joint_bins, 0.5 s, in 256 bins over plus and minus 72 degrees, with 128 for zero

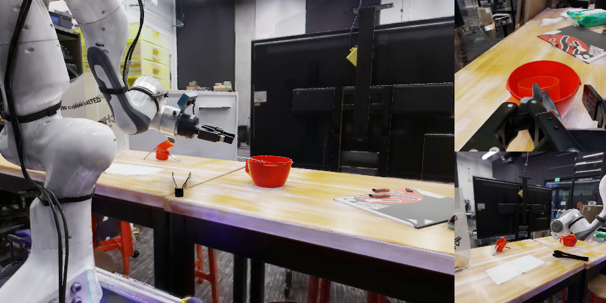R joints 5 -17 3 -151 -87 111 -42, 467 -155 147, 36 -90 -26, -93 -35 -9, 50. Camera -390 -576 243, 88 45 -14, 45 -89 1

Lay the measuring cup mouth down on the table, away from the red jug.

129 130 130 125 127 127 132 144
